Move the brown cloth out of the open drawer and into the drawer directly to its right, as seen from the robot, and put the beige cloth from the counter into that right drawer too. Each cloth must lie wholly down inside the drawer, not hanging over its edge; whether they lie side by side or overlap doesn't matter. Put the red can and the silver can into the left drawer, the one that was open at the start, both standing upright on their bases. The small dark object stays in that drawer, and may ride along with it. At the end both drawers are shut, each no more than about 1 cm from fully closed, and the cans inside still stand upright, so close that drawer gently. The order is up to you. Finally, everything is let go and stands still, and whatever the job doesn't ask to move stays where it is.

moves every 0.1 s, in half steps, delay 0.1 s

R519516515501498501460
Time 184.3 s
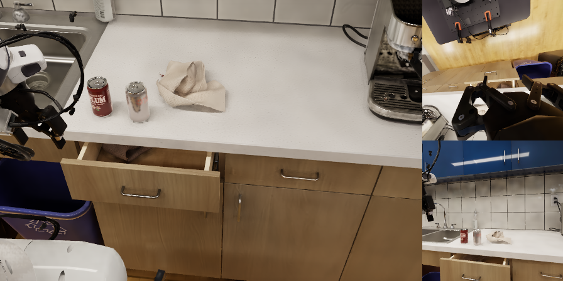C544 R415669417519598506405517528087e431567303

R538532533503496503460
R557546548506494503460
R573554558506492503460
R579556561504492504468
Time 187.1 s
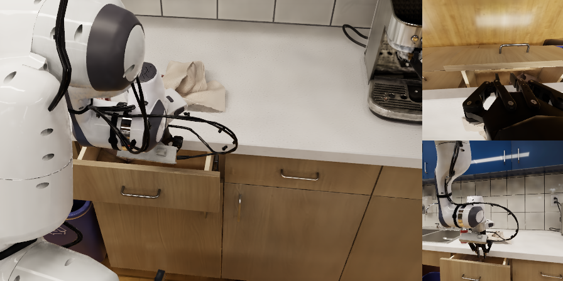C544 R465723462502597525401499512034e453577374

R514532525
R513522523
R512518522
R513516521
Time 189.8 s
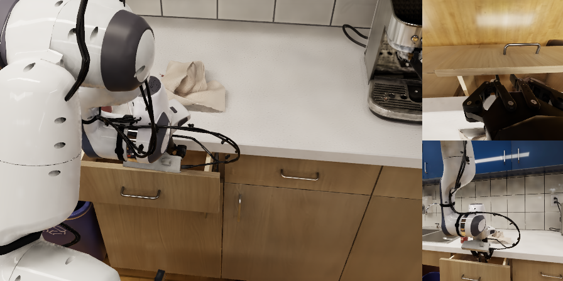C544 R467732462502597524401500510034e454582380

R484498363480500502500
R484498353480500502500
R483498359480500502500
R483498356480500502500
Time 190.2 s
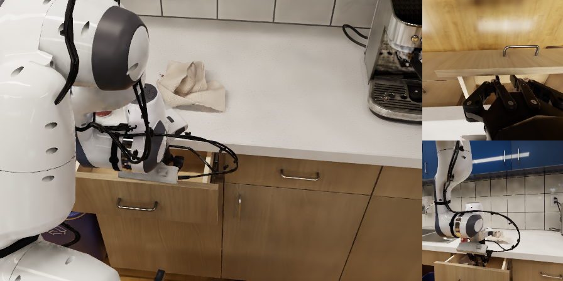C544 R466732451502598520401500510034e453579376

R485496358481500503500
R486496365481500503500
R489496389484500503500
R490496399484500503500
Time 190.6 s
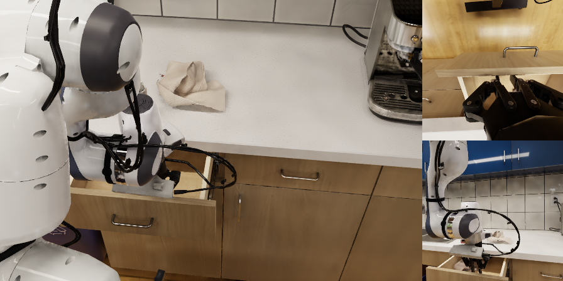C544 R464732438502599515401500510034e452575371

R489496410486500502500
R492496416486500502500
R490496423487500501500
R493496426489500502500
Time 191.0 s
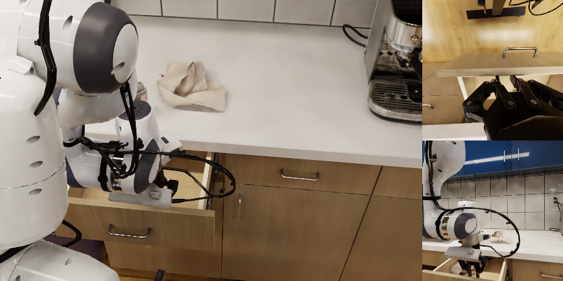C544 R464732431502599512401500510034e452573368

R492496432489500502500
R494496433489502502500
R493496436489500502500
R493496436489500502500
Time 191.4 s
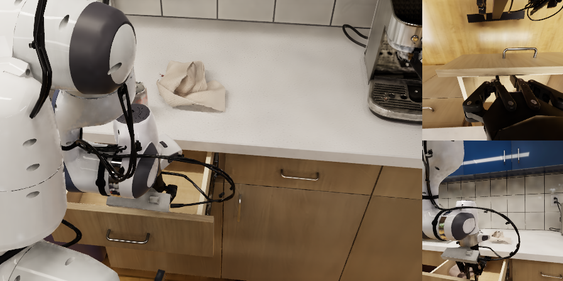C544 R463732427501599510401500510034e451572367

R493496436489500502500
R494496443489500502500
R494496449490500501500
R495494453490500501500
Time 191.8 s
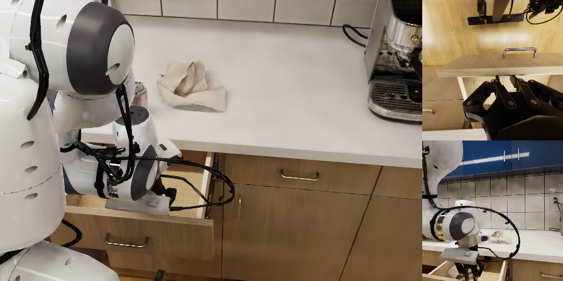C544 R463733424501600509401500510034e451572366

R495494456491500502500
R497494457491502502500
R495494459493502501500
R496494463493500501500
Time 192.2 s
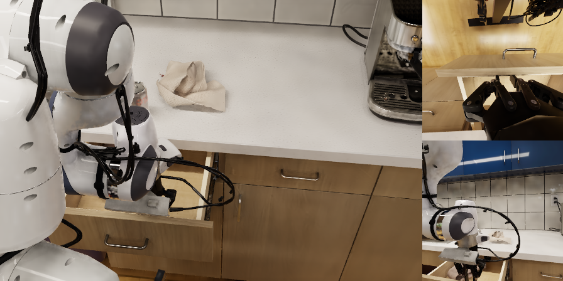C544 R463733422501600507401500510034e451571365

R497494473
R499494487
R500496500
R501498507
